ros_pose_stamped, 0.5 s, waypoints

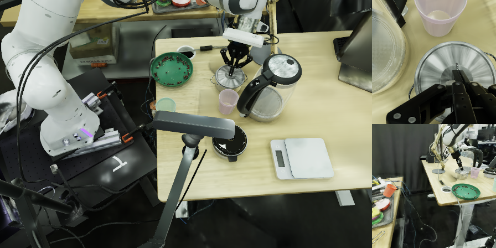R 601 -167 82, -38 -28 -88, -59 80 0, 4. Camera 108 -578 836, 26 38 -89, 83 -55 1
pose: {position: {x: 0.6011, y: -0.1671, z: 0.0824}, orientation: {x: 0.303, y: -0.921, z: 0.077, w: 0.234}}
gripper: {position: 0.0039}

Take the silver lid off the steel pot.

pose: {position: {x: 0.5253, y: -0.1384, z: 0.1075}, orientation: {x: 0.332, y: -0.910, z: 0.081, w: 0.234}}
gripper: {position: 0.0000}
